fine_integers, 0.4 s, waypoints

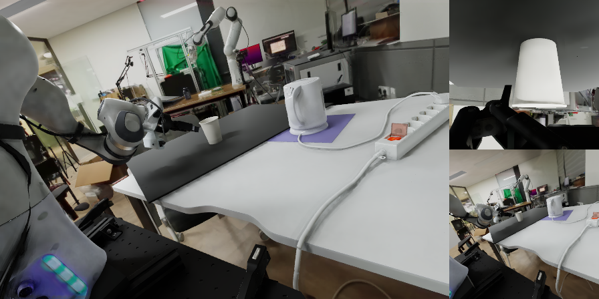R 597 264 105, 81 -17 -56, 20 98 -1, 88. Camera 1 -415 307, 70 63 -34, 56 -78 -29
59665,26387,10521,2177,21577,-1240,8849

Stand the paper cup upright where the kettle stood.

59831,26779,8718,2316,21859,-1211,8858
